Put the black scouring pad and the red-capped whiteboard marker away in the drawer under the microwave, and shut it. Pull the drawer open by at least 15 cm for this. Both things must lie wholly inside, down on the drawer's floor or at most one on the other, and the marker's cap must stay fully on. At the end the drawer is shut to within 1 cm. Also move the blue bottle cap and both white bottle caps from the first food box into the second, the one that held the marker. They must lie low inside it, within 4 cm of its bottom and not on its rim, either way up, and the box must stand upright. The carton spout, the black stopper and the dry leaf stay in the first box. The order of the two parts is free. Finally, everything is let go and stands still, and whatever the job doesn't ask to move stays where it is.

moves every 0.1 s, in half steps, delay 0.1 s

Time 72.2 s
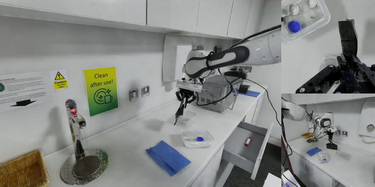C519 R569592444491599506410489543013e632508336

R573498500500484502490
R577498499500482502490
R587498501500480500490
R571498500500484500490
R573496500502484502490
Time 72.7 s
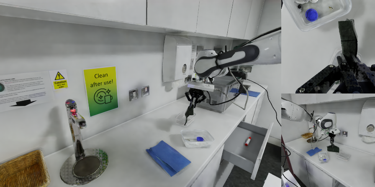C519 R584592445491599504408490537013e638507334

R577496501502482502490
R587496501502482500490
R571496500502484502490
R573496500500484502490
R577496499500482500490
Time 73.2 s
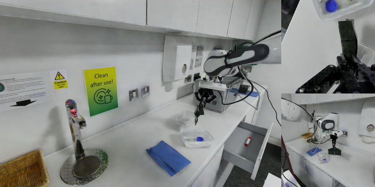C519 R599592446491600504405490530013e643506332

R587498499502482500490
R569498500502484500490
R571496498502484502490
R575496497502482500490
R587496497502480500490
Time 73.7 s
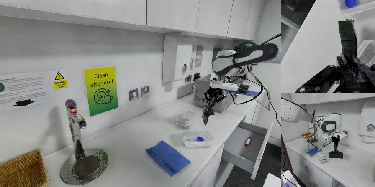C519 R615592446492600502403492523013e647505330

R571496498502484500490
R573494498502484502490
R577494497502482502490
R586496495502482500490
R570496496502484500490
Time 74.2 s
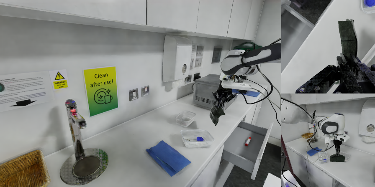C519 R629592446492600501402492516013e651505328

R570494494502484500490
R574494493502482500490
R586494493502482500490
R570496494502484500490
R572494492502484502490
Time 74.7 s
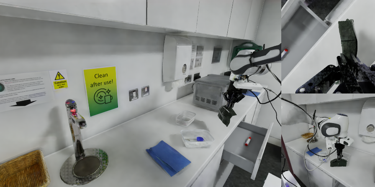C519 R645592444493600500401493509013e654505326

R573494489502482500490
R585494487504480499490
R567494490504484499490
R569494488504484499490
R572494484502482500490
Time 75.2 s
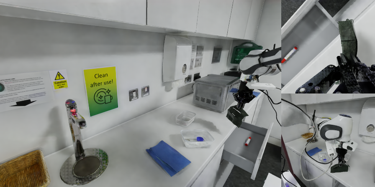C519 R658593442494600500400494503013e657505324

R584494482502482500490
R569494486502484500490
R564510485504484501490
R562526481504484501490
R566540481504482499490
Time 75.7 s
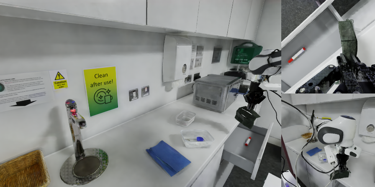C519 R672594437494600498400494496013e659505322

R553560489506486501490
R535576500508488501490
R519588507508490501490
R510572512506492499490
R503576518506494501490
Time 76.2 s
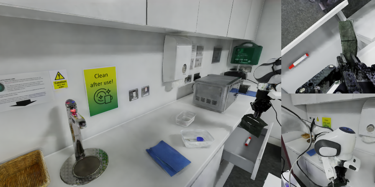C519 R678607432493600496401493491013e660506323

R500580524506496501490
R498592525509496503490
R500576524506496501490
R500580526506498499490
R499582529506498501490
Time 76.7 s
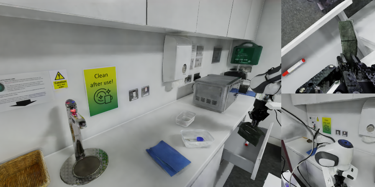C519 R677621432491600496401491490013e655506330

R497594531508498501490
R503578528506496499490
R505582530506496497490
R502586534506496499490
R498596537506498501490
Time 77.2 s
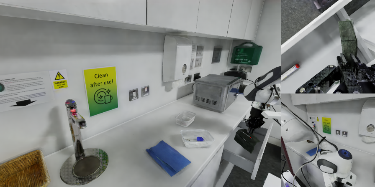C519 R674636433487599497401486490013e646508342

R504580534506498497490
R510586535504498497490
R511590539504498499490
R512596545506498501490
R517580542506496499490
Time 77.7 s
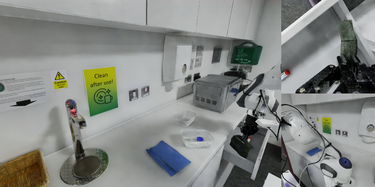C519 R670651436483599497402483490013e639514354

R532580547504496499490
R544580557504498501490
R551578562505498503490
R562580564505498503490
R568582565503498506490
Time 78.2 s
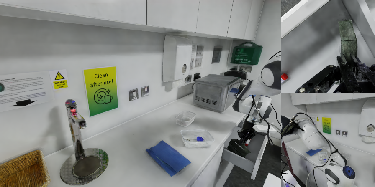C519 R675661441482598497402482490013e637522366

R561572561503498506490
R565566562503498506490
R563558560
R559552559
R545542549
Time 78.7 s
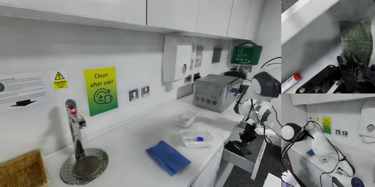C519 R686670449481598497402481490012e641532378

R538536544
R533532539
R531530537505498503490
R530528533505498503490
R527528530505498505490
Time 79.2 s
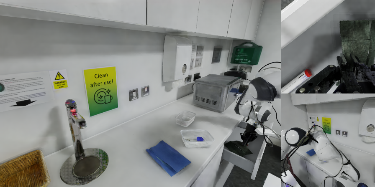C519 R691673453481598496402481490012e643537382

R525526528505498505490
R525526528505498505490
R525524528505498503490
R521524527505498503490
R516522522505498503490
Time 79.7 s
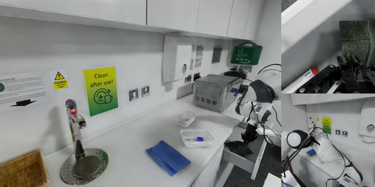C519 R694675455481598496402481490012e645540384

R511520518505500505490
R509518517505500505490
R509516515505500505490
R509516515505500505490
R508514513
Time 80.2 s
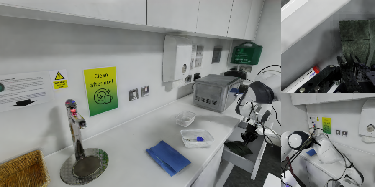C519 R695676456480598497403480490012e646542385

R506510509
R503506506
hold
hold
R498498498
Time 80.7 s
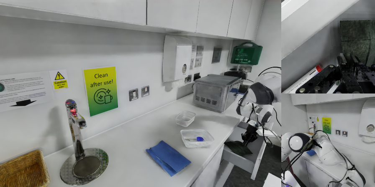C519 R695678457479598498403479489012e647543386

R498496498
R499498496
R499498496
R499498496
R499498496
R499498496
R499498496
R499498496
R499498496
R499498496
R499498496
R500498498
R498496498
R498496498
R498496498500500498527
R498496498500500498527
R500496500500500498527
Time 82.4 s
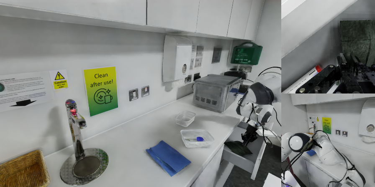C519 R695677457479598498403479489026e647543386

R500498500500500500518
R502500500500500500509
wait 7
R502498502
R502494502
R510454498500504500500
R516414497500508500500
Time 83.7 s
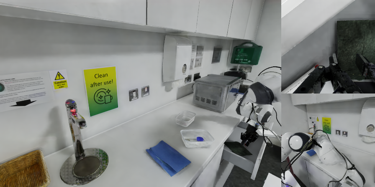C519 R696676457479598498403479489040e647541384

R514388489500522500500
R507378481498534502500
R495392470498542502500
R486410464498544502500
R481428461496546503500
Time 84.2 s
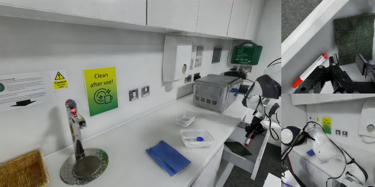C519 R700656455479598504403479511040e647531376

R479440461496546501500
R482444465496548501500
R486446468498548498500
R490462477500534498500
R491478485501520496500
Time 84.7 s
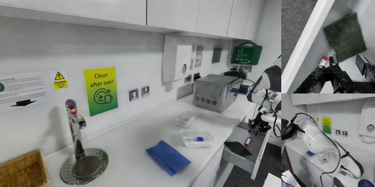C519 R698647450479598507409478535040e645523369

R495490493501510496500
R497498496499504496500
hold
hold
hold
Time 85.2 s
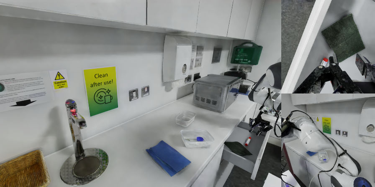C519 R697645449480598508410478539040e644521366

hold
hold
hold
hold
hold
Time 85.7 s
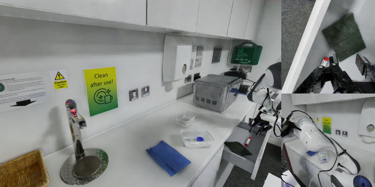C519 R698645449481598508410479539040e644521366

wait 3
R516498477505508505460
R532494452508514511460
R545492431513520516463
R535488443513518516473
R535486441517518517483
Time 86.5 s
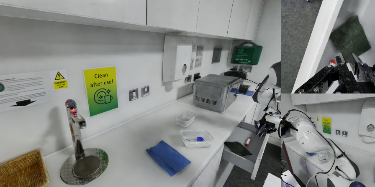C519 R704646441478597511415476546008e647519363

R533484442518518519492
R538486435520520521500
R530488448517514517500
R530500448519518519500
R528510449522522523500
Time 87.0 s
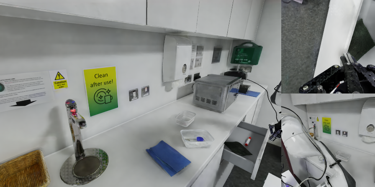C519 R711645429472594521423465554000e653515357

R525516455520522521500
R519540468520522523500
R508560488520522523500
R504580501520520523500
R492586522518516521500
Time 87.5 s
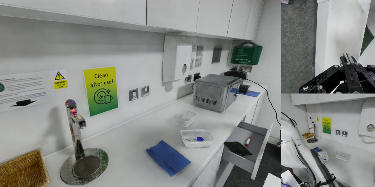C519 R714652421465585538440448561000e658517358

R479584542518512519500
R473560555517508515500
R472536564515502514500
R466516575516500511500
R462506586516500511500
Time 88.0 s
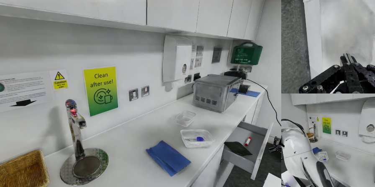C519 R707661427460580544448440561000e660521365

R473504569514500508500
R465502577514498508500
R452502589514498508500
R451502592514498508500
R442502599514500508500
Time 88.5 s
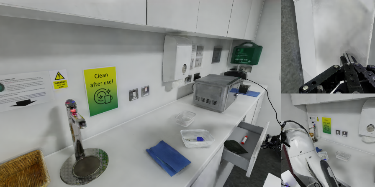C519 R700661435457577547450436558000e659522367

R437502606514500508500
R442502599512500508500
R438502602512500508500
R439502604512502508500
R444504597509502507500
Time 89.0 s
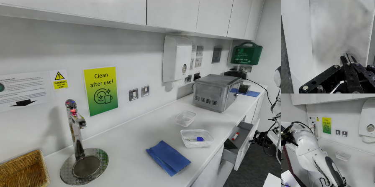C519 R689661448454573551452431554000e656524369

R445504595509502507500
R450504588509502507500
R457506582509502505500
R464506573507504505500
R478506559505504503500
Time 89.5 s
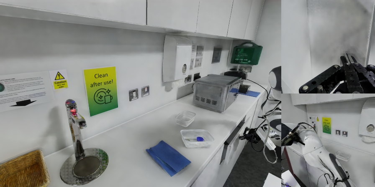C519 R680660458452570553453428551000e653526372

R483506554505504503500
R486506549505504503500
R486508549505504503500
R484508549505504503500
R484508551505504503500
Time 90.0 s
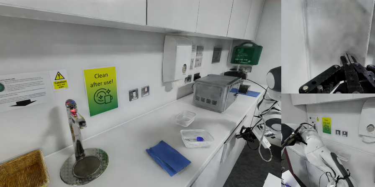C519 R677660461451569553454427551000e652527373

R482508552506504501500
R482506552506504501500
R486506549
R491506542
R495506539
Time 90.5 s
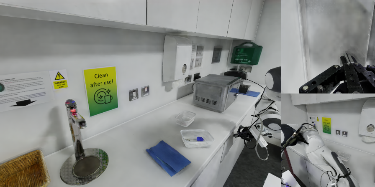C519 R675660464451568554454427551000e652527373

R496506537
R496506537
R496506537
R496506533
R494504534
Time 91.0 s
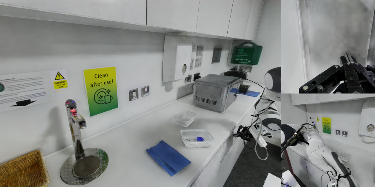C519 R676661464452568555455427551000e652528374

R491504532
R491504532
R510492510498498500518
R527480489494496499518
R544466470489492498516
R538466471491494497506
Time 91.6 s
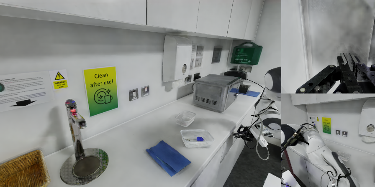C519 R678660463452571552452430553019e652527372

R535436455487492496500
R529410442481490495500
R505376446475488494500
R479352459475488494500
R446344469475488494500
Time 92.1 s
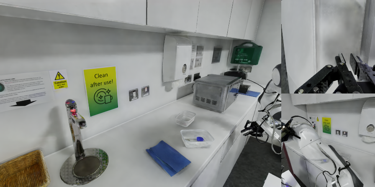C519 R685645457455580539444440558018e652520363

R426350472475488494500
R405370468475488494500
R394386463473488495500
R394418459473490495500
R400444460475490496500
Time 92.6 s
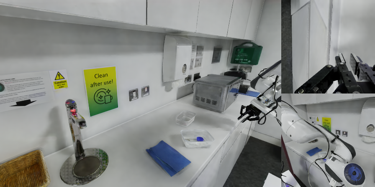C519 R667619456459588521435455562018e649510346

R406462459477492496500
R435480464484494499500
R435486464484494499500
R431486463481494497500
R418484461479492495500
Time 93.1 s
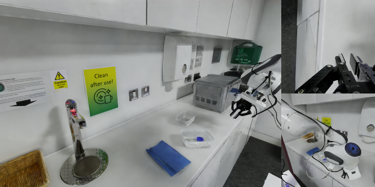C519 R652614453461591512432463563018e648508340

R435486466483494497500
R433486465483492497500
R432486461481492497500
R424486456479492495500
R441488463483494497500
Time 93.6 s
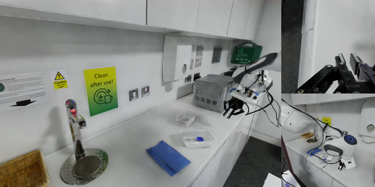C519 R637612449463593502428470563018e646507338

R439488464483494495500
R436490460481492493500
R425488456479492494500
R443490465483492495500
R443492463483492493500
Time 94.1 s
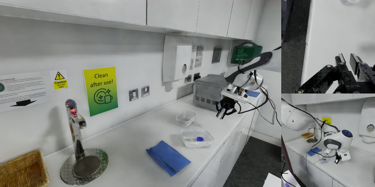C519 R624611445466594494425477562018e645507337

R442494457481492493500
R431494451478492492500
R449494460483494493500
R448496458483494493500
R446498455480492491500
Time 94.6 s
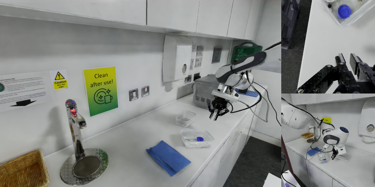C519 R612611439470594486422484561018e642507336

R436500448478492492500
R453500461483494493500
R450504460482494491500
R450508456480492491500
R443510453478492490500
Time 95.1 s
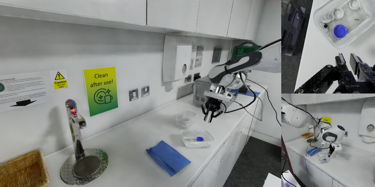C519 R598611430473593476420492559018e640507336

R455510463482492491500
R460510468484494491500
R469510473484494491500
R473508474484494491500
R478508477486496492500
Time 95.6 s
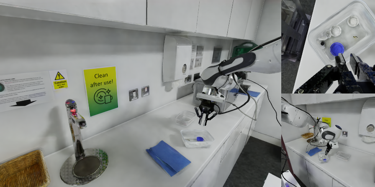C519 R589613424477592469418498557018e637507337

R482506481486496492500
R487506484489496494500
R491504485489496494500
R491504485489496494500
R491502485489498494500
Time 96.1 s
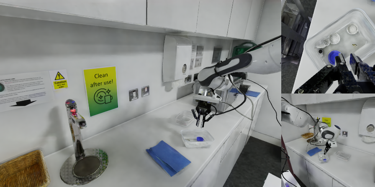C519 R585614421479592467417501555018e635508338

R489502486489498494500
R494502489489498496500
R499502492491498495500
R503502495491498497500
R506500497491498497500
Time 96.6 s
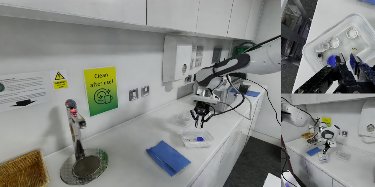C519 R584614420480592465417502555018e635508339

R506500497491498497500
R506500497491498497500
R506502499493498497500
R506502501
R507502503
R507500503
